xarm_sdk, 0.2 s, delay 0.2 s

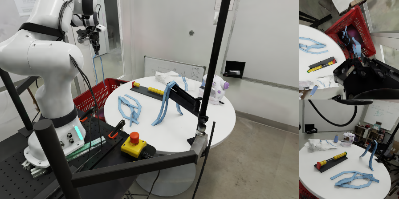R 615 461 277, 5 5 -100, 40 91 7, 20. Camera -259 -560 687, 71 45 -54, 53 -85 0
arm.set_servo_cartesian([615.3, 461.4, 277.0, 176.0, 1.5, 156.3])
arm.set_gripper_position(190)

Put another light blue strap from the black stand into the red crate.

arm.set_servo_cartesian([619.8, 473.5, 261.3, 175.6, 2.2, 155.2])
arm.set_gripper_position(0)
